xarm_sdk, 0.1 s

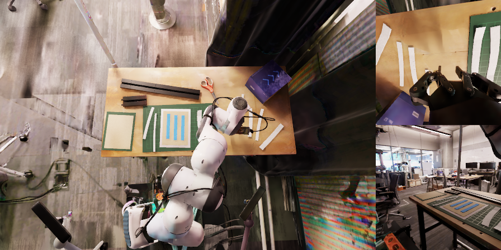R 534 -319 62, -2 -2 -100, 12 99 -2, 44. Camera 225 -60 1308, 24 -1 -97, -3 -100 0
arm.set_servo_cartesian([534.1, -319.2, 61.9, -178.8, -0.7, 173.2])
arm.set_gripper_position(426)

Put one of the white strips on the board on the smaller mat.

arm.set_servo_cartesian([542.1, -358.5, 58.9, -180.3, -0.3, 173.3])
arm.set_gripper_position(428)
